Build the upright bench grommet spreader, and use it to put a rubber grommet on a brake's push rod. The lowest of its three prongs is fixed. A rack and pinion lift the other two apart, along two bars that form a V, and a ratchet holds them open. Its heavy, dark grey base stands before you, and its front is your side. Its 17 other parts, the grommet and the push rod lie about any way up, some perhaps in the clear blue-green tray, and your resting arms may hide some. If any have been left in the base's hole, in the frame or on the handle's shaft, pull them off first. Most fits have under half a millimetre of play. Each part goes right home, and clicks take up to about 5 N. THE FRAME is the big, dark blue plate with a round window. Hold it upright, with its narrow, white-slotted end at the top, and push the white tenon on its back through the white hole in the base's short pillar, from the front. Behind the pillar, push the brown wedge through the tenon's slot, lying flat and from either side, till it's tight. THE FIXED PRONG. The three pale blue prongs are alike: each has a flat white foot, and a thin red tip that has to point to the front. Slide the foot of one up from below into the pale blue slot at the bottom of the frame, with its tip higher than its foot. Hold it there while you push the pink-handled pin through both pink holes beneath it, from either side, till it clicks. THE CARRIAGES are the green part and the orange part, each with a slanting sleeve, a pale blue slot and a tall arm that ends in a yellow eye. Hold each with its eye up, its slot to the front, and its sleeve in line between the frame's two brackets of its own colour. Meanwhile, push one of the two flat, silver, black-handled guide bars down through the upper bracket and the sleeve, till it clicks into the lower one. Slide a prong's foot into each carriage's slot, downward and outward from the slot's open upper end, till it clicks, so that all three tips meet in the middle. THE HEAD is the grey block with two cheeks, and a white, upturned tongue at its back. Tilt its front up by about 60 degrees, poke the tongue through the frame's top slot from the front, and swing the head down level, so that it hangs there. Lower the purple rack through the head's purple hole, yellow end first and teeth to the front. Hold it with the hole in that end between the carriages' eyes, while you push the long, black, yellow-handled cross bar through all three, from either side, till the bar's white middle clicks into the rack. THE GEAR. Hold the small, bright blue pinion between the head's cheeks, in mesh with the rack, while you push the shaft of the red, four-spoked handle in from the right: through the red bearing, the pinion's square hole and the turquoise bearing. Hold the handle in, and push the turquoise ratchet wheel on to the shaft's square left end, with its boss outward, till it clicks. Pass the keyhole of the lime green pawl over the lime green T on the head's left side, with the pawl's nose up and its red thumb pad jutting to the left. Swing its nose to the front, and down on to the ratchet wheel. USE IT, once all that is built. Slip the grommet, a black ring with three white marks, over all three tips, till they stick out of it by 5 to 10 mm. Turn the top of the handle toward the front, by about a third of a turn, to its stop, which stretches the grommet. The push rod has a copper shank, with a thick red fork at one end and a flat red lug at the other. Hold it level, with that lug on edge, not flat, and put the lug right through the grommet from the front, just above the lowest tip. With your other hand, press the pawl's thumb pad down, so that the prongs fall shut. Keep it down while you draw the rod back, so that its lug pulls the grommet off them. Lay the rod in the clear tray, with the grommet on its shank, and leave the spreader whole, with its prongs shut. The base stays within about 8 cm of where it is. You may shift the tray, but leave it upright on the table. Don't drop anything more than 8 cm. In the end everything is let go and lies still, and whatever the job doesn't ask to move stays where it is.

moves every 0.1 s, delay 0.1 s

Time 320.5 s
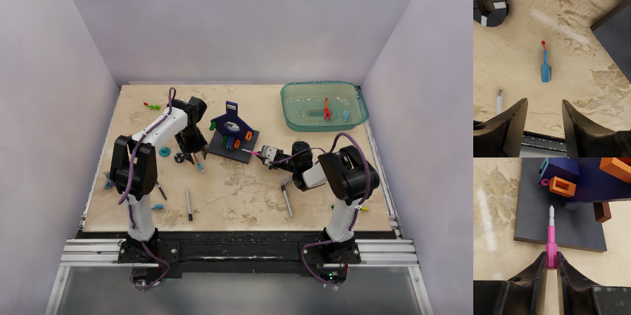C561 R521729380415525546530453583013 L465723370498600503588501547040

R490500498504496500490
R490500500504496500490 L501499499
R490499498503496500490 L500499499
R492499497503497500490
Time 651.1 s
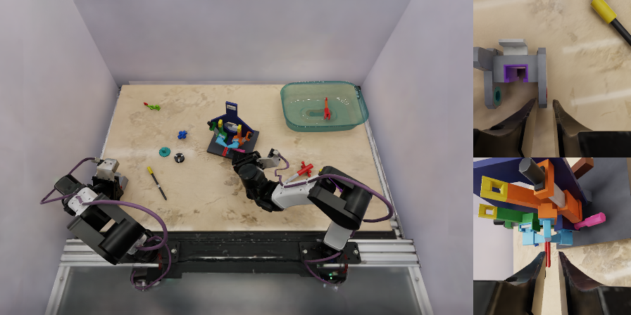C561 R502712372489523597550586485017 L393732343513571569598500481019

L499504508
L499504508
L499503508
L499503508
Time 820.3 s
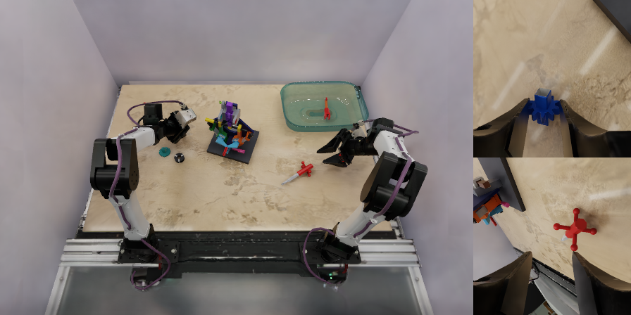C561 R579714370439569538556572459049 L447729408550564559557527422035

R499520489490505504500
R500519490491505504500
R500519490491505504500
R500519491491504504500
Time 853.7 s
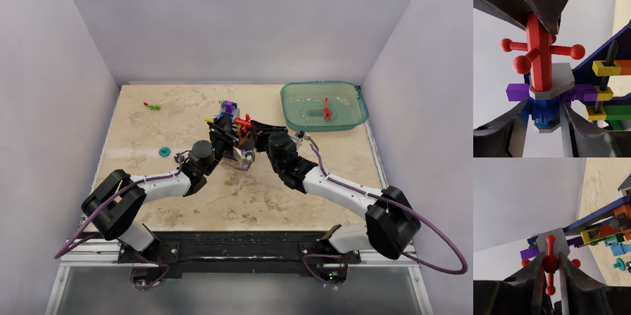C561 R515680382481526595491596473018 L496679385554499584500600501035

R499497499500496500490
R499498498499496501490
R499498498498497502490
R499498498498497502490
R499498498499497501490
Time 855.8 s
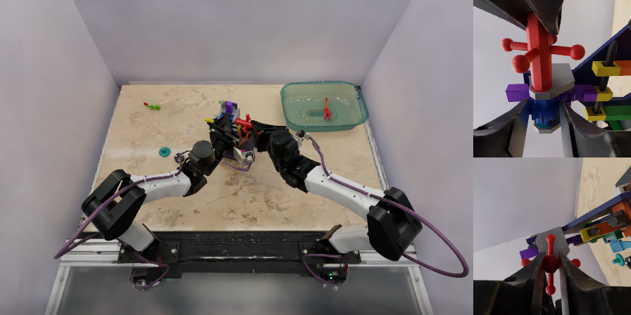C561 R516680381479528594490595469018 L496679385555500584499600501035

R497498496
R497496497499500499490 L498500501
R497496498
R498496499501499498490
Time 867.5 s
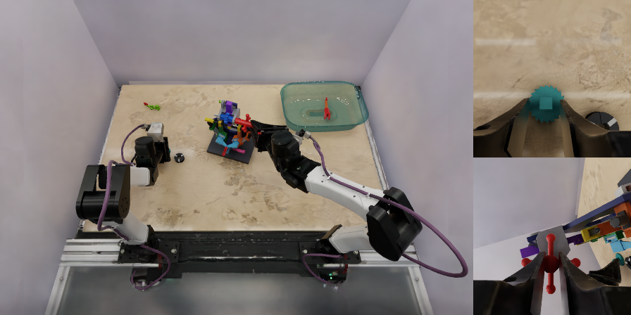C561 R515680381477526594491595471018 L427733389500551586600500500036

L501504507
L501503505
L501502503
L501501502
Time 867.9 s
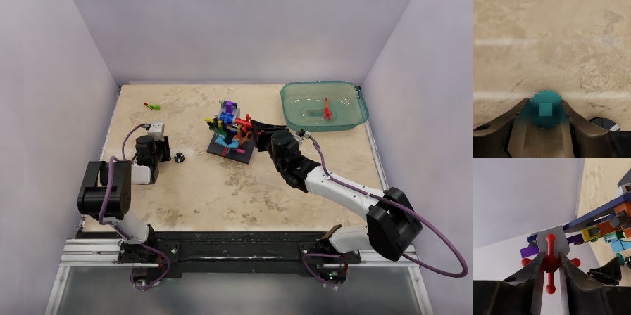C561 R515680381477526594491595471018 L427734390500551586600500500036

L501501502
L501501501
L501501501
L501501501
L501502500
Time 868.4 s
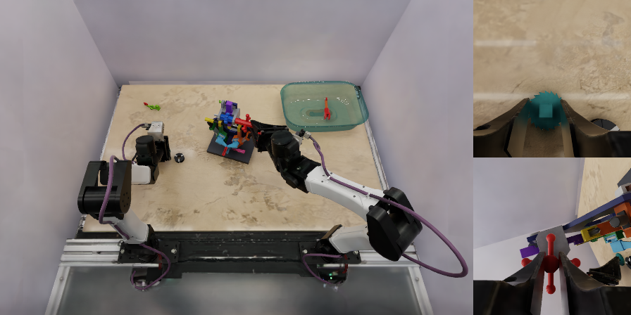C561 R515680381477526594491595471018 L427733391500550587600500500036

L502502500
hold
hold
L502501499
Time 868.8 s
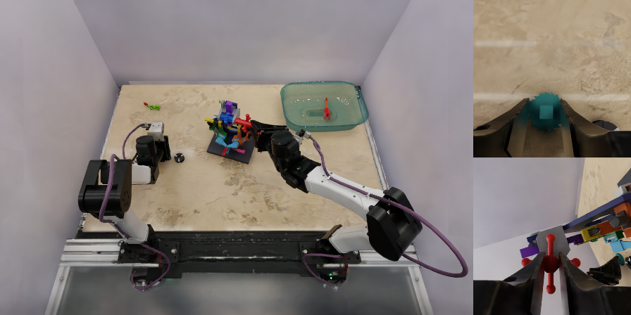C561 R515680381477526594491595471018 L427734391499550587600500501036

L502501499
L502501499500501500465
L501501499500501500465
L501501499500501500477
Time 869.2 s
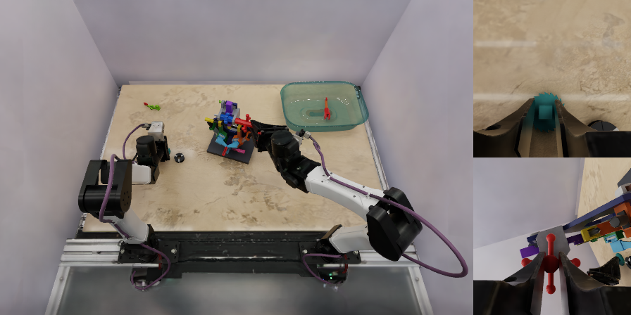C561 R515680381477526594491595471018 L427734391500550587600500500018

L500501499500501500488
L501501499500501500488
L501501498500501500488
L501496498
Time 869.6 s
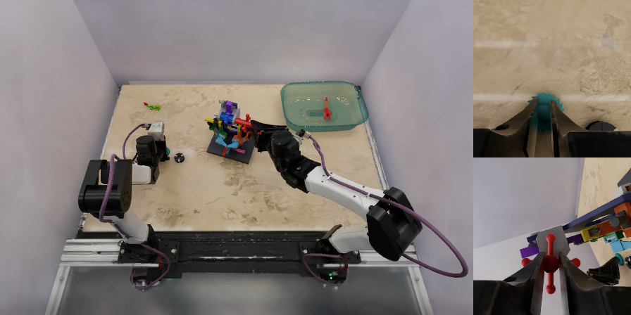C561 R515680381477526594491595471018 L427733391500549587600500500013

L500491498
L500486498
L500480498
L500481499
L500484501
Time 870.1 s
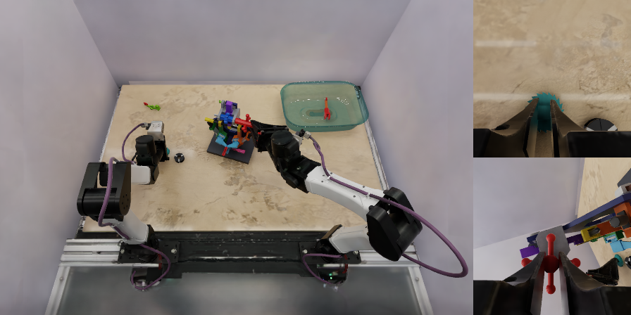C561 R515680381477526594491595471018 L427732391500550587600500500013

L500490501
L500493500
L500492501
L500491502
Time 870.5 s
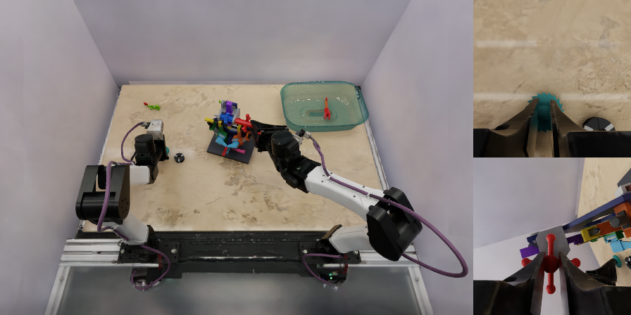C561 R515680381477526594491595471018 L427731390500550587600500500013

L500491503
L500492503
L500496501
hold
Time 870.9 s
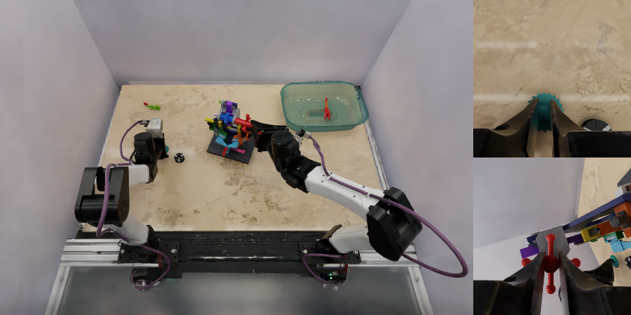C561 R515680381477526594491595471018 L427728391500549587600500500014

hold
hold
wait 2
L500492500
L500484501
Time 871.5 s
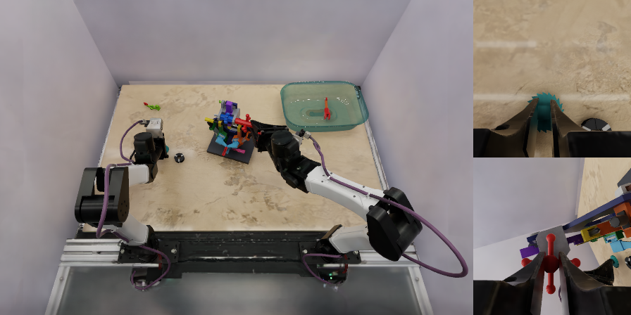C561 R515680381477526594491595471018 L427728391500550587600500500014

L505473505499500494490
L510466509499500488490
L516471510497501481490
L519482508495500476490
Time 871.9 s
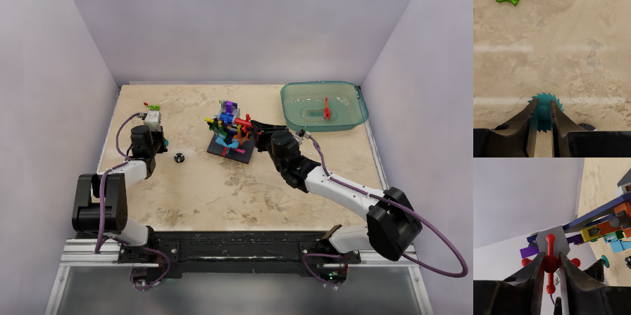C561 R515680381477526594491595471018 L429718394503547588600496499014

L521492505492501473490
L521494505491500471490
L520493506490500471490
L521493506489500470490
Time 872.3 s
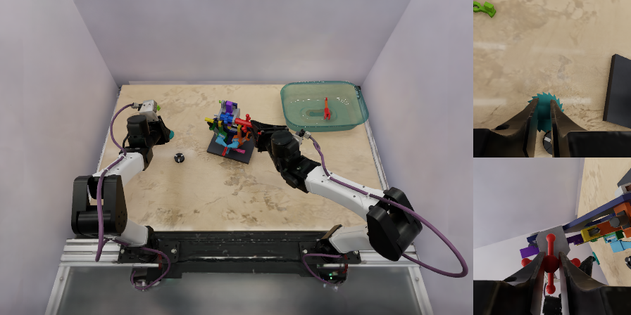C561 R515680381477526594491595471018 L435710397515546587596474497014

L522495505488500470490
L522496504487500470490
L522495503487501470490
L521493503487501470490
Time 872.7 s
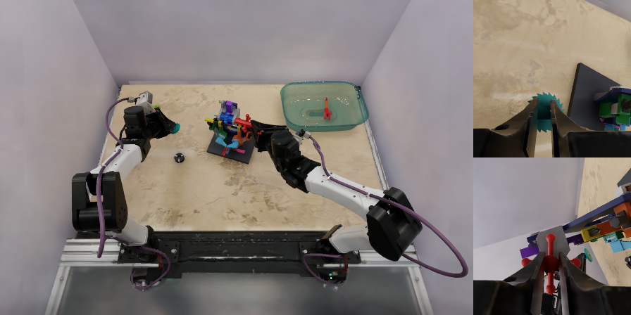C561 R515680381477526594491595471018 L442704400528545584587450498014

L521491502487501471490
L521490502486501471490
L522488501486501471490
L523487501485502471490
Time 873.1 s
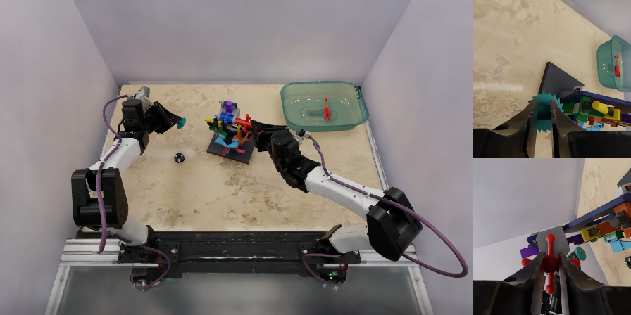C561 R515680381477526594491595471018 L448698401541543580571430501014

L525487498485502471490
L527486497485503471490
L530485495484504472490
L533483494484504472490
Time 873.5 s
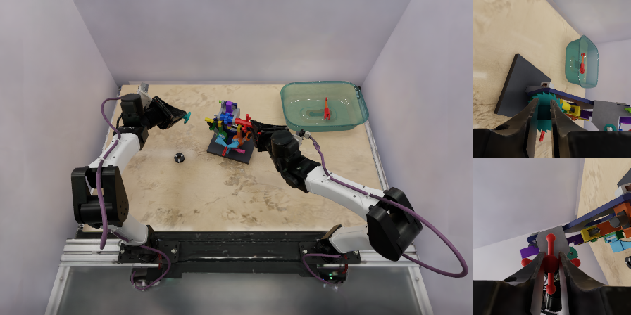C561 R515680381477526594491595471018 L454691401552538576551415508014

L537481493485506472490
L539481490485506472490
L536482490486506475490
L531484492489505479490
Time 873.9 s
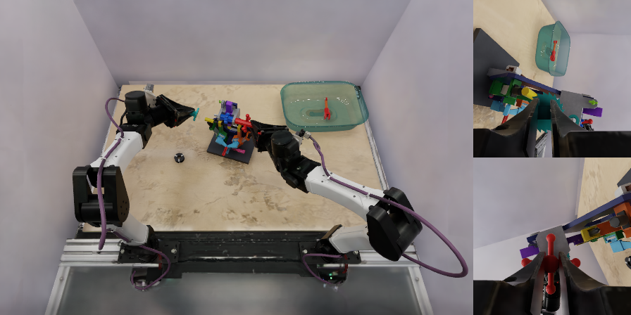C561 R515680381477526594491595471018 L464685399564533569530406517014

L525487493491504483490
L520490494493504486490
L515494496495503489490
L513498496496502492490
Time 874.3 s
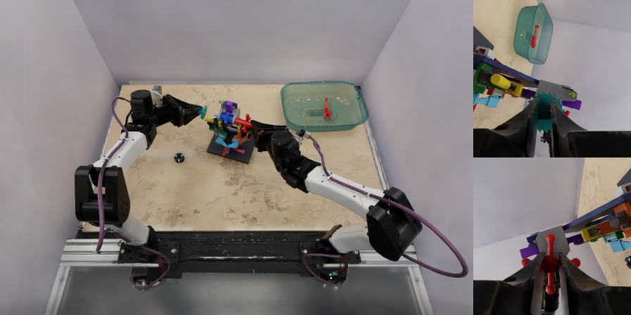C561 R515680381477527594491595471018 L471680397571528565516404524014

L512502496497502494490
L513506495497502495490
L512508494497502496490
L512511494496501496490
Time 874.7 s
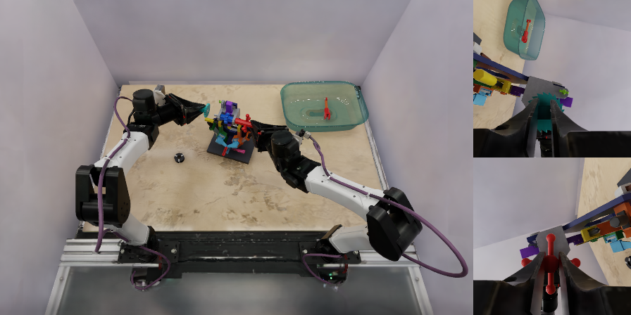C561 R515680381477527594491595471018 L474677396573525563511404524014

L510512494496501497490
L508511496496500498490
L504510497497500499490
L502510498
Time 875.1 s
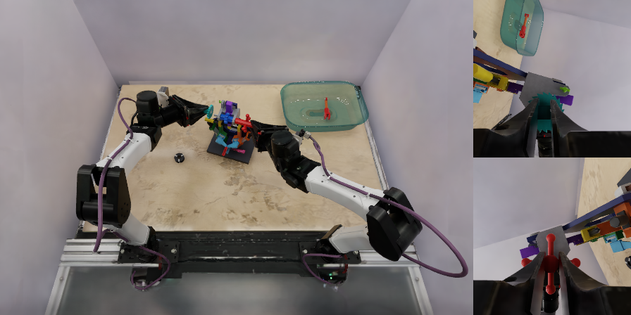C561 R515680381477527594491595471018 L476678395575524562509404526014

L501510499
L501510499
L501510499
L501509499
L501508499
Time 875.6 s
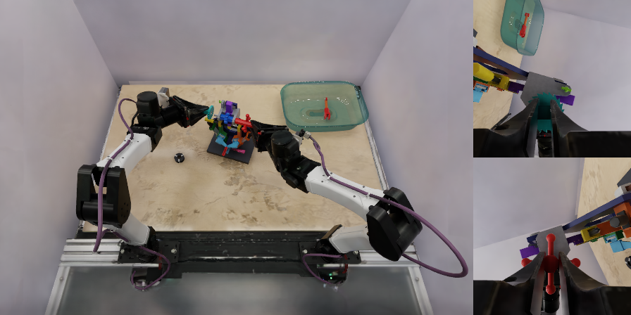C561 R515680381477527594491595471018 L476679395575524562509404527014

L501504501
L500503501
L500502502
L500502501
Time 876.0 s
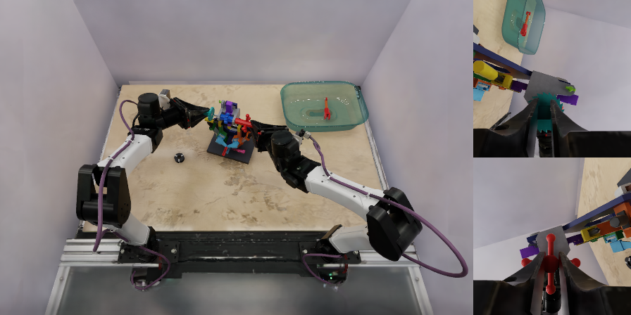C561 R515680381477527594491595471018 L477680394575524561509404527014

L500502501
L500503501
L500502501
L500502500
L500502500
L500502500
L500502501
L501502500
L502502500
L503501499
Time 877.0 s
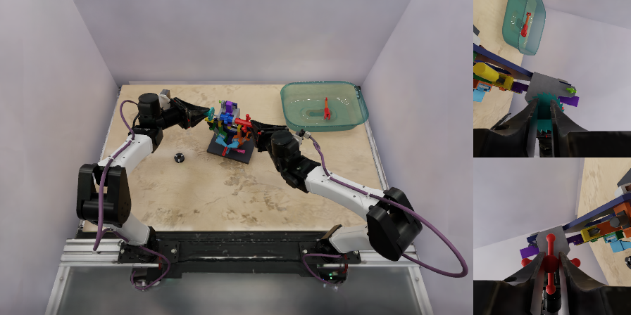C561 R515680381477527594491595471018 L477680394575525561509404528014

L503501499499499500490
L502501499
hold
hold
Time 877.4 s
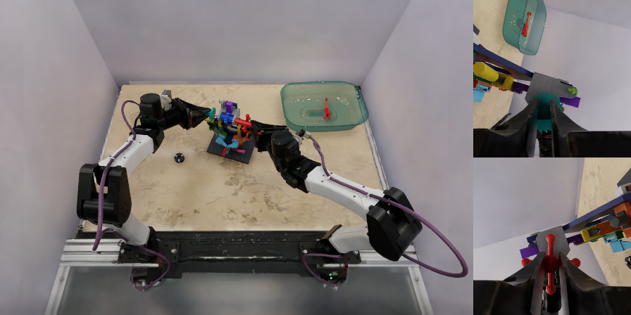C561 R515680381477527594491595471018 L478680394575525561509405528014

hold
hold
hold
L500498499
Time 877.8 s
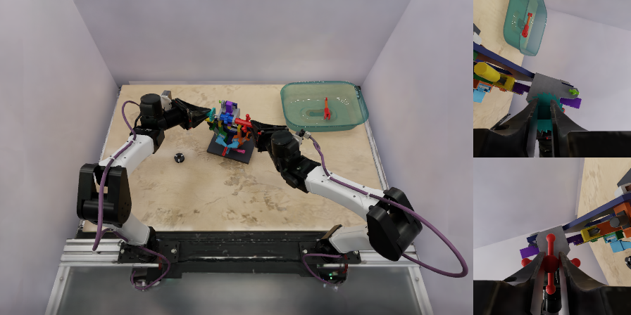C561 R515680381477527594491595471018 L478681394574526562509405529014

L500497499
L500497499
L500497499
L500497499
L500497499
L500497499
L500497499
L500498499
L500498499
L500498499
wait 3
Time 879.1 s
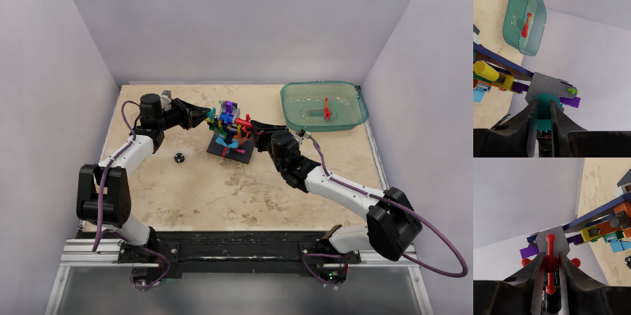C561 R515680381477527594491595471018 L478680394574525562509405529014

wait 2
L501501500
hold
L502500499
L502500499
L502500499
L502500499
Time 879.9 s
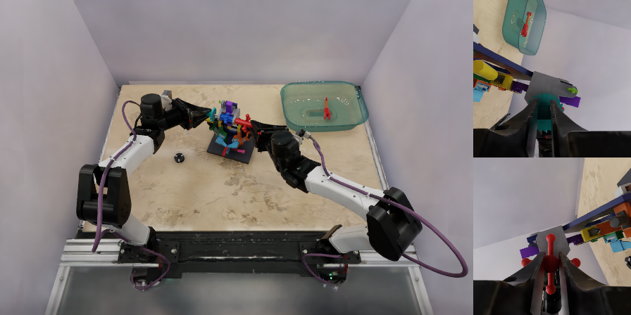C561 R515680381477527594491595471018 L478680394575525562509405529014

hold
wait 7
L502500500
L504500499
L506500498
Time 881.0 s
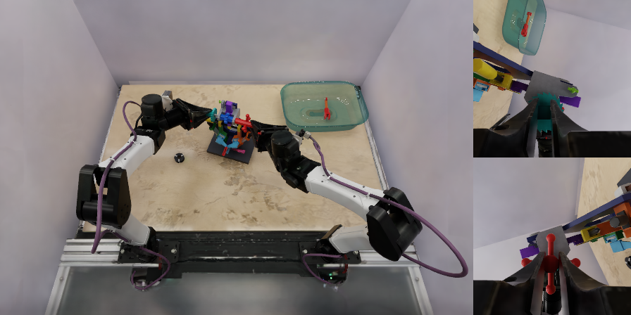C561 R515680381477527594491595471018 L479680394574525562509405529014

L506500498
L505499498501501500490
L505499498
L506499497501502499490
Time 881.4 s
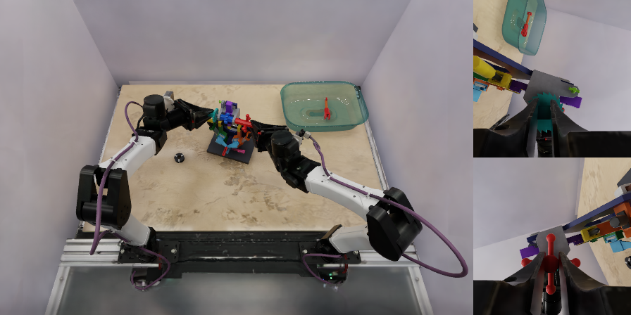C561 R515680381477527594491595471018 L480680393574526562509405529014

L508499496
L509499495501503499490
L510499494501503499490
L510499494501504499490
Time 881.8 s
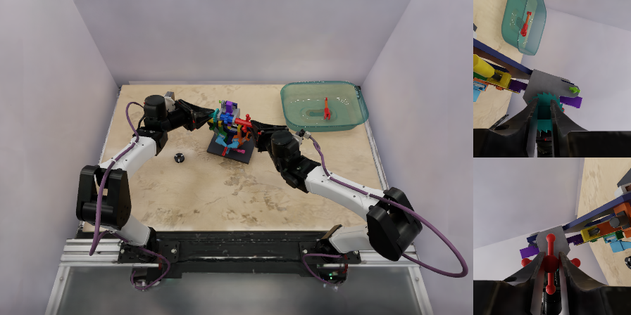C561 R515680381477527594491595471018 L481680393574526562508405530014

L509499494501503499490
R499499499 L508499495501503500490
L507499495501503500490
R498499499 L507499495501504500490
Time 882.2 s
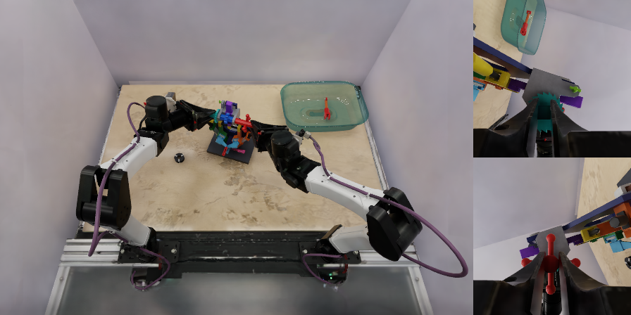C561 R515680382477527594491595471018 L482680393574526562508405530014

R497499498500499501490 L507499495501504499490
R497498498 L507499495501504499490
R496498498 L507499495501504499490
R495498497500498501490 L507499495501504500490
R494497497 L507499495501504500490
R494497497500497502490 L507499495501504500490
R493497496500497502490 L506499495501504500490
R493497496500496502490 L506499496501503500490
R492497496500496502490 L506499496501503499490
R492497496500496502490 L506499496500503499490
R492497496500496502490 L505499496500503499490
R492497496500496502490 L505499496
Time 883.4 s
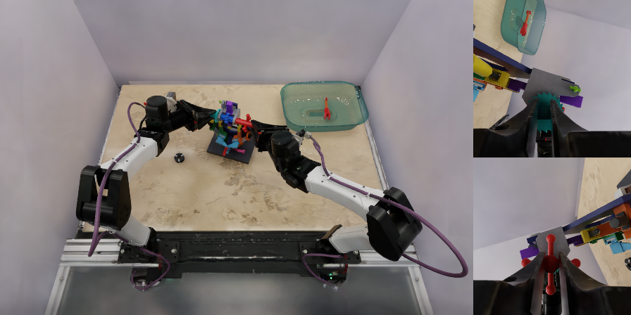C561 R516680382478527594491595471018 L482680393574525562508405529014

R491497496500496502490 L504499496
R491497495500496502490 L504499497
R491497495500496502490 L504500497
R491497496500496502490 L504500497
R491497496500496502490 L504499497
R491497496500496502490 L504499497
R491496496500496502490 L504499497
R491497496500496502490 L504500497
R492497496500496502490 L504500497
R492497496500496502490 L504499497
R491496496500496502490 L504500497
R489496496501495502490 L504499497
R488495495501495503490 L504499497
R487495495501494503490 L503500497
R486494495501494503490 L504500497
R485494495502493503490 L504499497
R485494495502493503490 L504500497
R485494495502493503490 L503499497
R485494495502493503490 L504499496
R485494495502493503490 L504499496
R485494495502493503490 L505499496
R486494495502494503490 L505499495499503499490
R486494495502494503490 L505499495499503499490
R486494495502493503490 L505499495499503499490
R486494495502493503490 L505499495499503499490
R486494495501493503490 L505499495499503499490
R486494495502494503490 L505499495
R486494495502494503490 L505499495499503499490
R486494495501494503490 L505499495499503499490
R486494495502493503490 L505499495499503499490
R486494495502494503490 L505499495499503499490
R486494495502494503490 L505499495499503499490
R486494495502494503490 L505499495499503499490
R486494495502494503490 L505499495499503499490
R486494495502494503490 L505499495499503499490
R486494495502494503490 L505499495499503499490
R486494495501494503490 L505499495499503499490
R486494495501493503490 L505499495499503499490
R486494495502494503490 L505499495499503499490
R489496496501495502490 L503500497500502499490
R492497497501496502490 L502500499500501500490
R496498498501498501490 L502500498500501500514
R499499499500499500490 L502500498500501500510
L497498496500501500509
R498499499 L490498495
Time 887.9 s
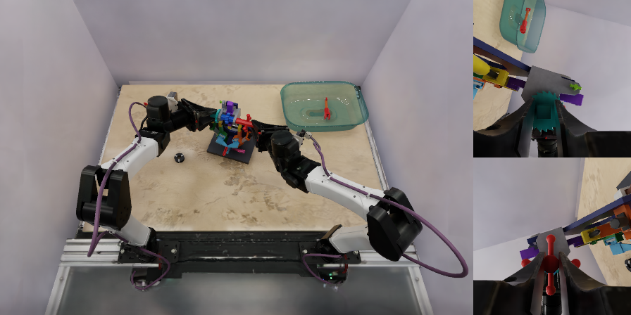C561 R516680382479526594491595471018 L483680392575525561509405528024

R498499499 L486497492
R498499499 L482496489
R499499499500499500514 L479495488
R499499499500500500510 L477494488
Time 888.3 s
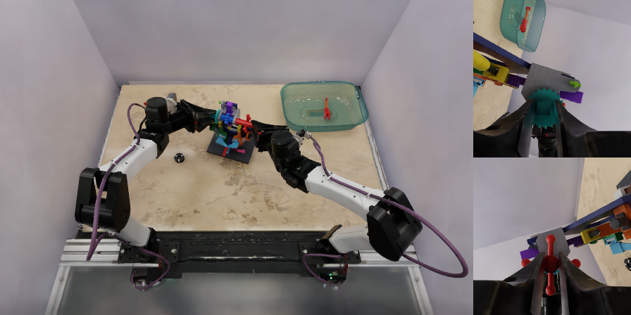C561 R516680382478527594492595471018 L483680390575525561509404528024

R501498495500500500509 L472495489
R505497492 L464498492498495503500
R507496487 L456508508500493510500
R509496484 L448518525502490517500
